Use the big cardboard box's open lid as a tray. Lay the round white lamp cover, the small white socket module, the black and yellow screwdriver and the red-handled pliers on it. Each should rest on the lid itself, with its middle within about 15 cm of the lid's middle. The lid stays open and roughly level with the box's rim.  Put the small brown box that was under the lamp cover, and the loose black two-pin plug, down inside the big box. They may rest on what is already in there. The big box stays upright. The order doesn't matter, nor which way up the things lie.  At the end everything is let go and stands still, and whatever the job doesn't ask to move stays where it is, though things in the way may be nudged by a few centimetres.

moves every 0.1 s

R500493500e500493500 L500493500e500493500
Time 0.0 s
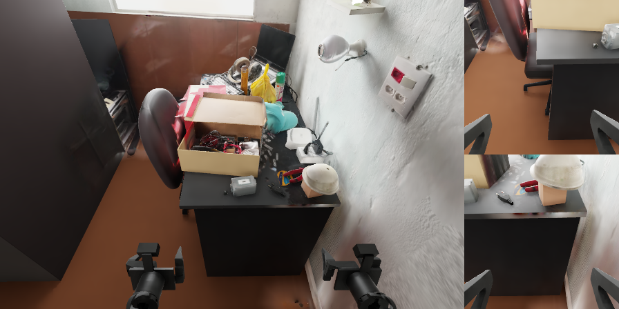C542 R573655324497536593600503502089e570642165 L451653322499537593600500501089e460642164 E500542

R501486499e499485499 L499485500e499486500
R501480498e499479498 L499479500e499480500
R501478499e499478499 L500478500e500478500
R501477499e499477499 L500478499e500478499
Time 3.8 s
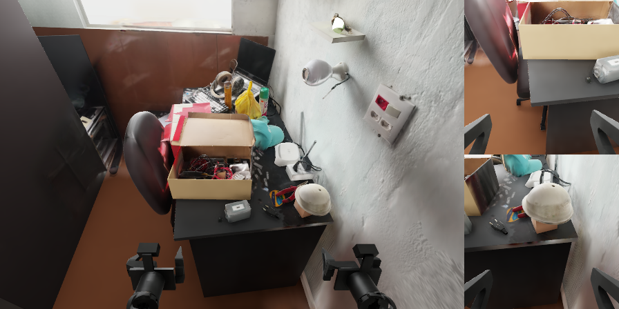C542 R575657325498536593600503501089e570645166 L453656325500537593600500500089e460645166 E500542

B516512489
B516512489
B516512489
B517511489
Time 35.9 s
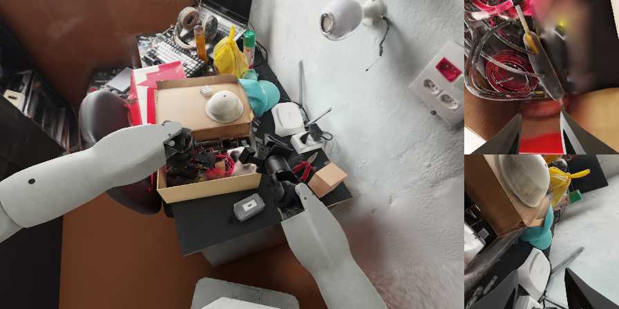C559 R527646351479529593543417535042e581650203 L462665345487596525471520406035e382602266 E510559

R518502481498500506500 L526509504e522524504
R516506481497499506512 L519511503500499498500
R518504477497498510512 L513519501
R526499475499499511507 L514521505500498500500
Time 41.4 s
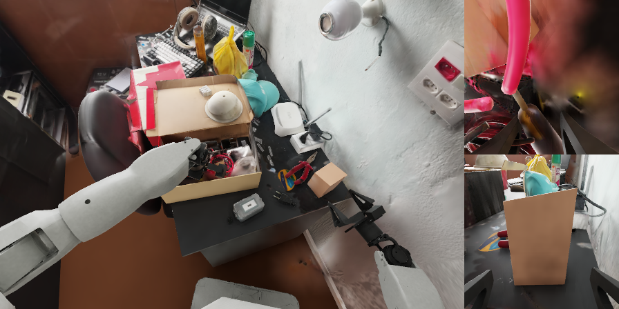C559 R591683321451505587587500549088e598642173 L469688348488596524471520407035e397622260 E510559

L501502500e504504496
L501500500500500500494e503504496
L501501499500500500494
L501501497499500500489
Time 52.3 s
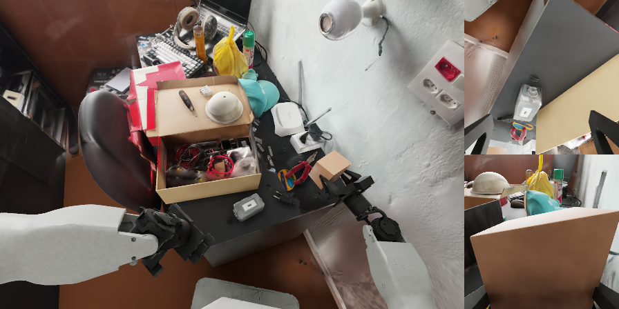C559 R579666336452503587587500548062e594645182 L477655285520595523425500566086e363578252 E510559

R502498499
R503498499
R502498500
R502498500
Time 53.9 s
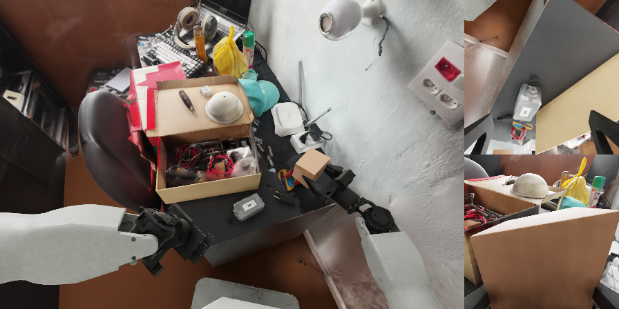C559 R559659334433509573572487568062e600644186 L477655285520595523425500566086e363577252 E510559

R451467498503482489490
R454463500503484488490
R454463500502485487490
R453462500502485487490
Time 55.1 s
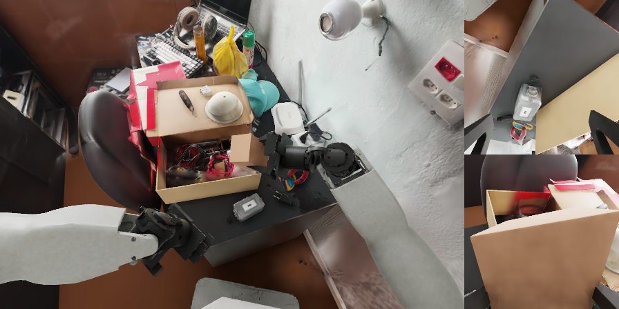C559 R511632330418547533519469593062e607641223 L477655285520595523425500566086e363577252 E510559

R465482502499493491490
R474481504500495495490
R476486506501496494490
R471491506499496491490
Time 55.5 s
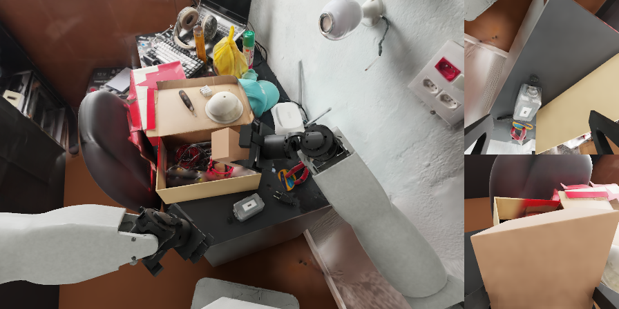C559 R500628330421556525509469595062e604638236 L477655285520595523425500566086e363577252 E510559

R462494502497494489490
R472486507500496495490
R474492509501497494490
R472505510499497490490
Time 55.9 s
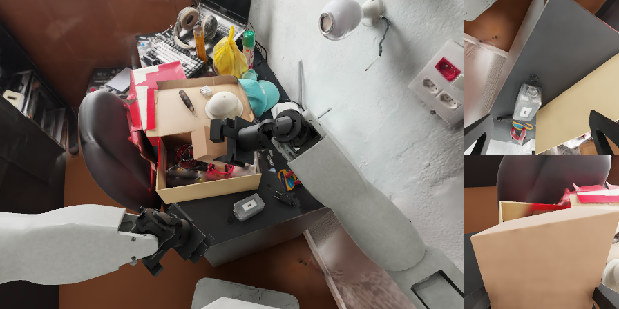C559 R490625331425563521501470595062e599635248 L477655285520595523425500566086e363577252 E510559

R465514507497495488490
R474499508499496494490
R480503511500497494490
R483519512499497491490e481491521
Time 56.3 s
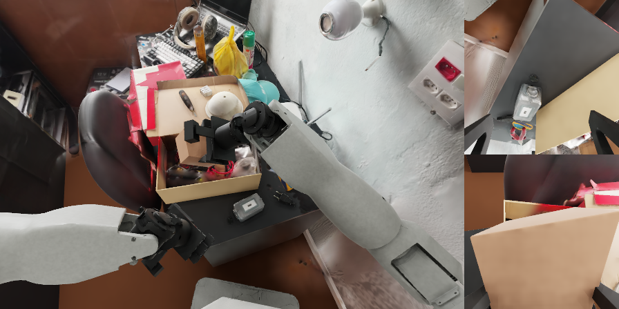C559 R479632334434574513491475596062e591631260 L477655285520595523425500566086e363577252 E510559

R480530513497497488490e476490523
R481514507498497493490
R483515505498497493490
R488521511498497490490
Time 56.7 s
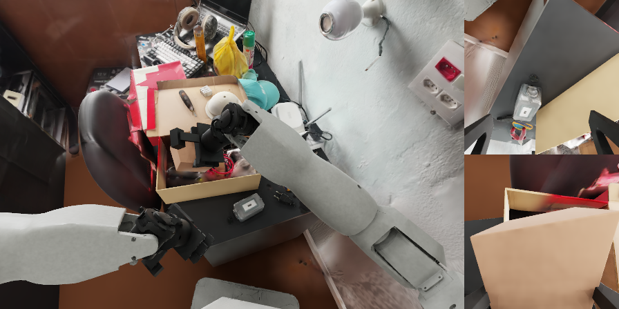C559 R473643335444582506483481597062e585628266 L477655285520595523425500566086e363577252 E510559

R489530515498498487490
R491517508499498492490
R491516506499498493490e481495509
R493525507497497490490e478494510
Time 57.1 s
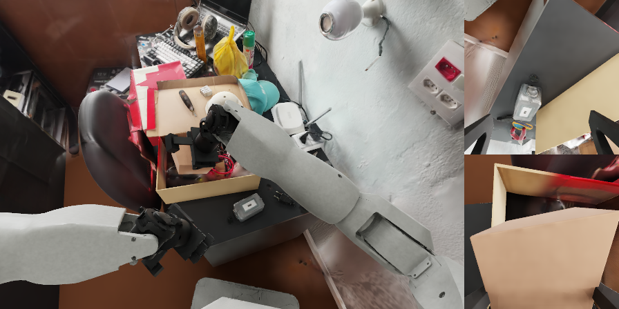C559 R471654339456590502479487597062e579625272 L477655285520595523425500566086e363577252 E510559

R492533510497497487490
R491531505497497487490
R492525506498498489490
R494521506498498491490
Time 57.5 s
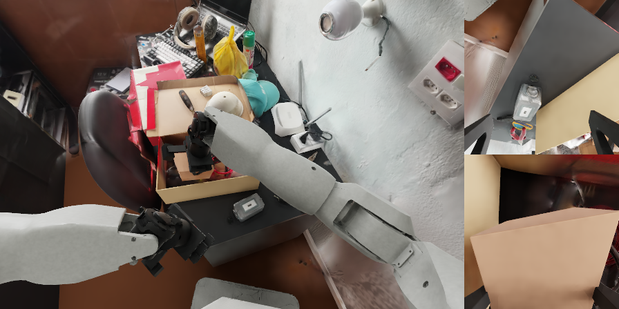C559 R469668340472596496474496597062e571622276 L477655285520595523425500566086e363577252 E510559

R496516506499498492490
R498513504500499494490
R498510503500499496490
R498509501
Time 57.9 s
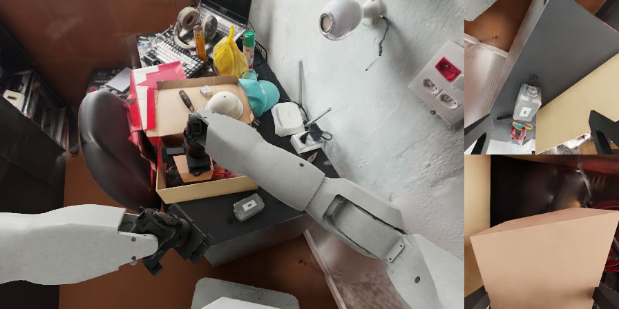C559 R469673341478597495473499596062e567620278 L477655285520595523425500566086e363577252 E510559

R498508501500499498490
R499506501
R498506501500499498490
R498507500
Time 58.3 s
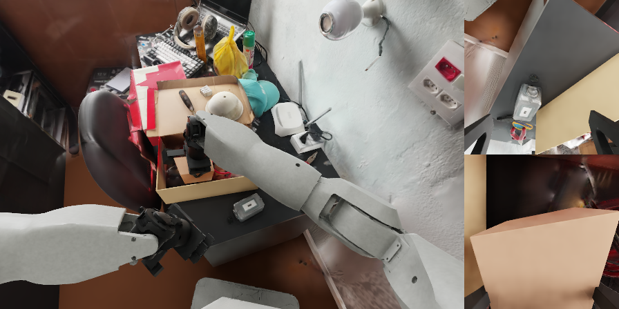C559 R469676342480598494473501596062e565620278 L477655285520595523425500566086e363577252 E510559

R498507500500499497490
R499503501
R498500501
hold
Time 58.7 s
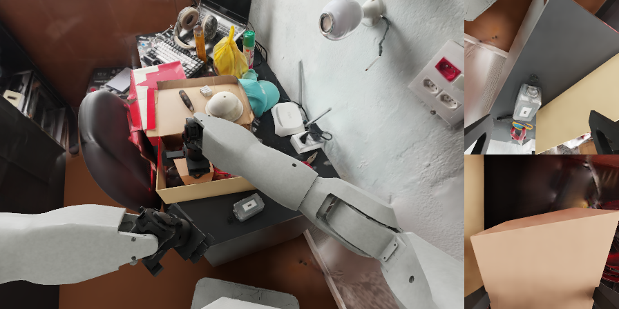C559 R469678341482598493472501596062e564620278 L477655285520595523425500566086e363577252 E510559

hold
hold
hold
hold
R500500500500500500518
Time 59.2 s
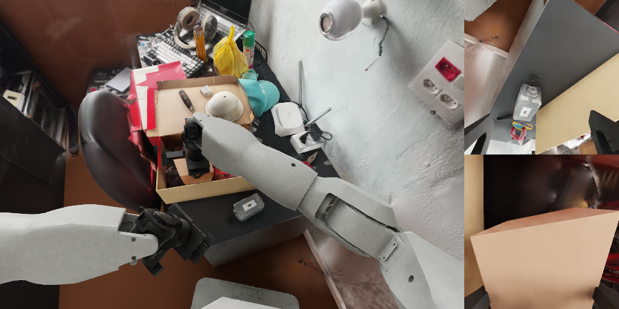C559 R469678342482598493472501596064e563620278 L477655285520595523425500566086e363577252 E510559

R500499500500500500518
R500499500500500500513
hold
hold
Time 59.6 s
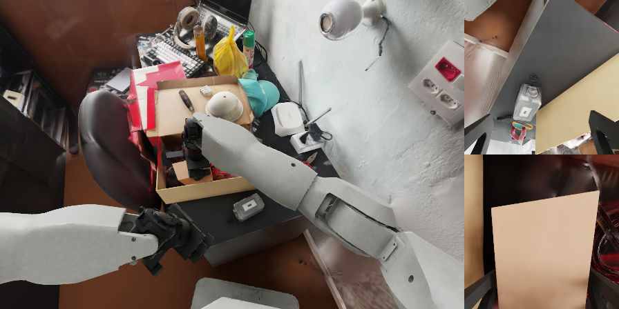C559 R469678342482598494472501596079e564620278 L477655285520595523425500566086e363577252 E510559

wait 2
R501492500
R503485501
R508473503502502503500
R512466504503504506500
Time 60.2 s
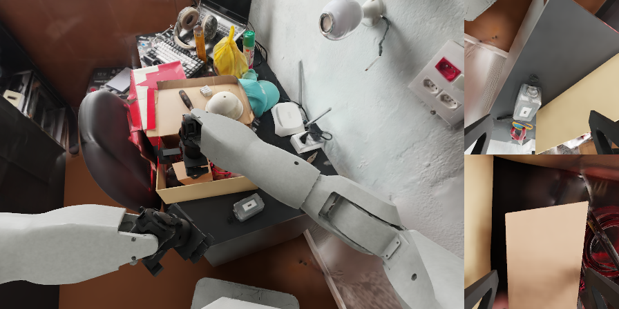C559 R467672341481598495471500596079e565619279 L477655285520595523425500566086e363577252 E510559

R515476504501504505500
R523483504501505506500
R528483501502506509500
R533481499502507511500
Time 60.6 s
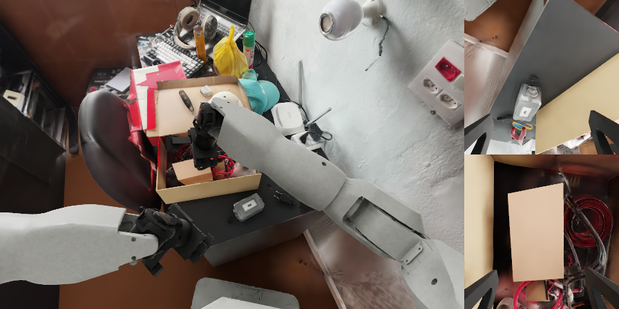C559 R475659343468595501478491597079e576621276 L477655285520595523425500566086e363577252 E510559

R526493499501505505500
R527498498501505505500
R529494497502506508500
R535492495502507510500
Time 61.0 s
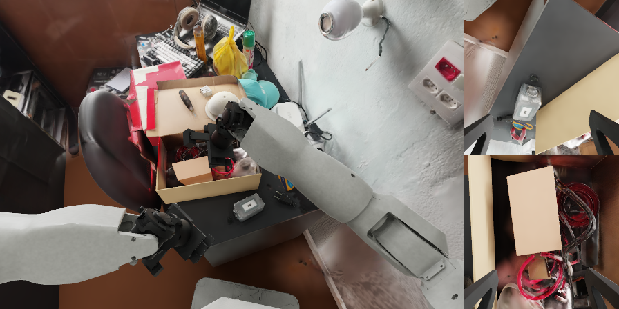C559 R485654344458590507487486598079e587626269 L477655285520595523425500566086e363577252 E510559

R530501498500506505500e518514474 Le500494504
R530504496500506504500e515515472 Le500494504
R528500494502507507500 L500496505
R533499491502507509500 L500497504
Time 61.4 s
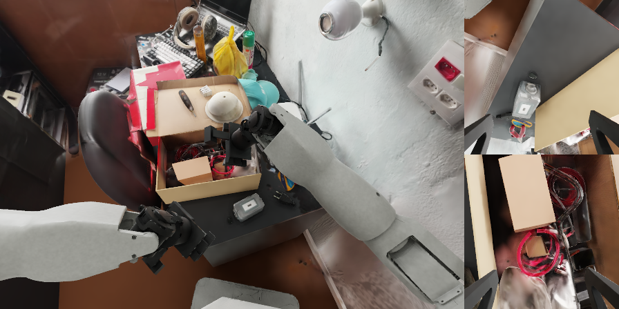C559 R496652344450586515498482598079e594631259 L478654287520595524425500566086e363577254 E510559

R529505494500505505500 L499501497
R531507495500507504500 L506503501
R531503493501508507500 L513503510500500499500
R535501492502509509500 L519503514500500497500
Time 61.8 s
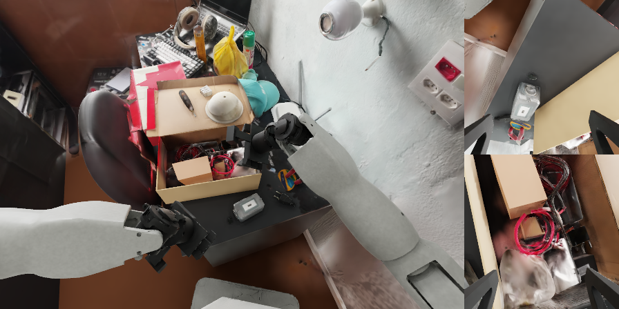C559 R506652344445581521508480598079e600635249 L478655287520595523424500565086e364578255 E510559

R527509491500506504500e508510469 L514501508
R527512489499506503506e506510467 L517500512500500498500
R527507489501508506506 L525501519500499498500
R532506488502510508500 L532501525501499497500
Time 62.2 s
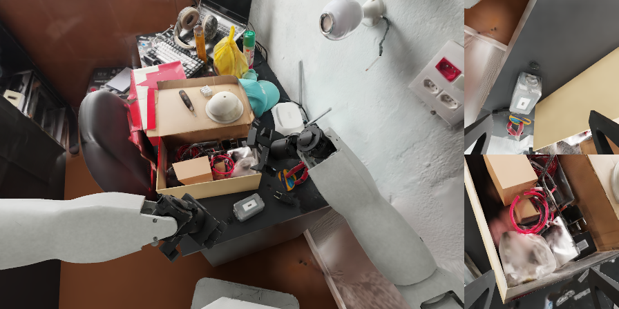C559 R519653342441575531522478595084e604639234 L487657294522594524423502564086e369586260 E510559

R524511489499506504500 L523499515
R523513488498506503500 L521498514
R526508489500509505500 L523499519500500500500e520511525
R533506490502512506500 L533497525501500498500e526514530
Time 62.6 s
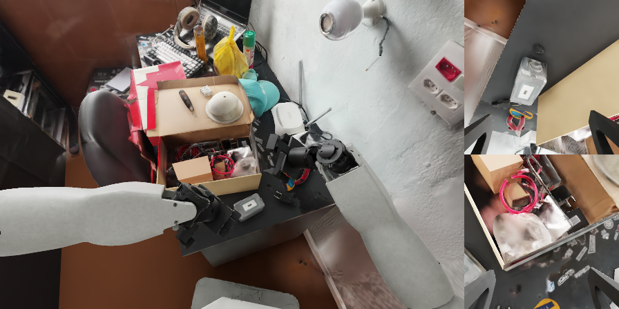C559 R531655340441570540536478591084e606642222 L495657301524594523423503564086e376592267 E510559

R532517483500511506500 L536494526502500497500
R531518482499511505500 L535493526502500498500
R529516482499511505500 L534495521500500498500
R529513485499511505505 L535496520
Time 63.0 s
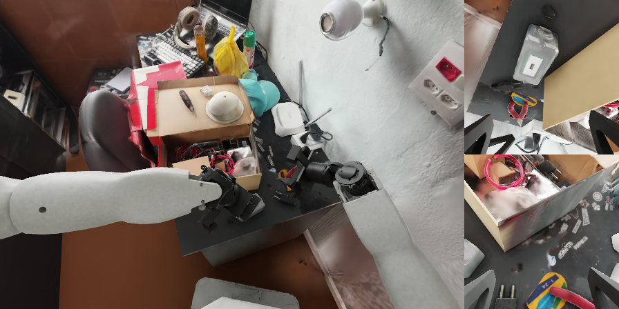C559 R544661335443565550551481584085e606644206 L507656310526593525422505562086e387599277 E510559

R530514486499512505505 L535495521e531506530
R528514485499511505500 L535495520e532502531
R526514485499511505500 L536494523
R525514487499512505500 L536495524
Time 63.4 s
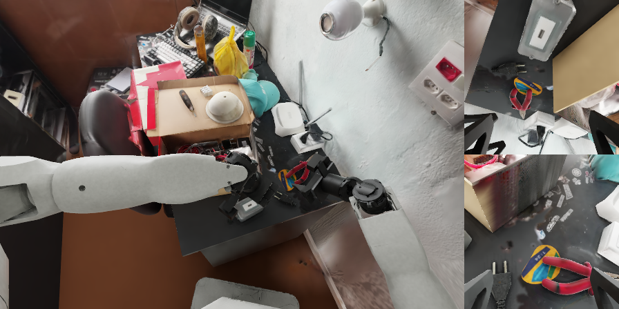C559 R557665332449562559566484573088e603644193 L520656319526593525422505562086e398602287 E510559

R525512487500512505500 L536499519
R524512487499512505500 L536502517e534499526
R524512488499512505500 L535505517e534496527
R524511490499512505500 L534503522501501501500
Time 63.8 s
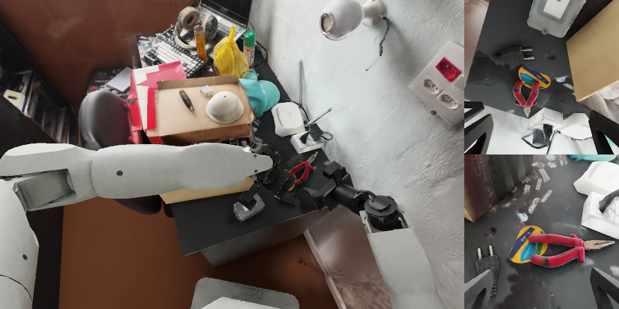C559 R568669329457559568579488561088e597645184 L532659326525594525422504563086e411604295 E510559

R524511490499512505500 L534505522
R525510490499512504500 L534511517500502501500
R524510490499512504500 L532513516e535494520
R524510491498512505500 L530516515500502502500e535491521
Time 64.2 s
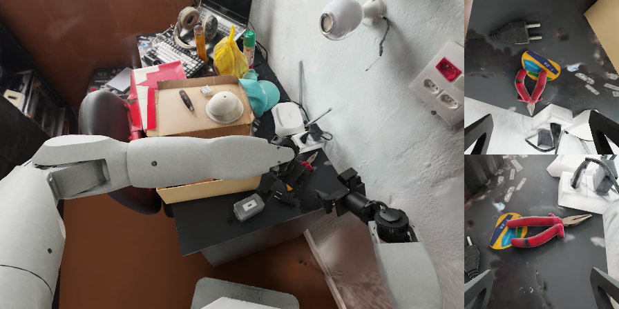C559 R579672326466557575588493546088e590645177 L543665332524594523423504564086e424605301 E510559

R524509492498513505500 L530513519501502503500
R525508492498513504500 L531510523
R522507492498511504500 L529518516500502502500
R519506493498510503500 L525522512500502503500e534492514
